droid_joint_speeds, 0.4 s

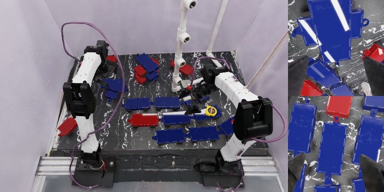R joints 11 97 76 -73 -57 -93, 263 -125 166, -20 82 -54, 97 23 -1, 91. L joints -3 119 112 -71 -8 -70, 438 271 146, 21 13 -97, 91 -39 15, 92. Camera -175 15 939, 53 6 -84, 4 -100 -5

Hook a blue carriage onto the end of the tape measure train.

[0.00, 0.00, 0.00, 0.00, 0.00, 0.00, 0.00, 0.00, 0.10, -0.01, 0.01, 0.00, 0.00, 0.00]
